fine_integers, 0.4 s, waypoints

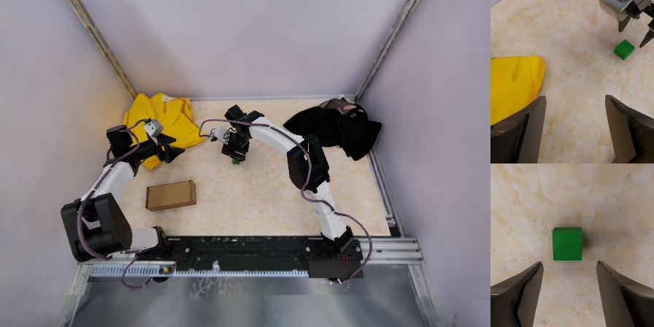R 378 37 55, 6 42 -90, 99 -15 -1, 55. L 357 261 174, 62 -74 -27, -76 -65 2, 60. Camera -111 -19 855, 49 3 -87, 0 -100 -3
37818,3705,5505,-21382,-18268,-4744,5549,35724,26142,17405,19662,-8888,14742,5951

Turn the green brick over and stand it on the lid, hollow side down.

37939,4419,2988,-21562,-18157,-4637,5570,35703,26117,17430,19634,-8899,14744,6036
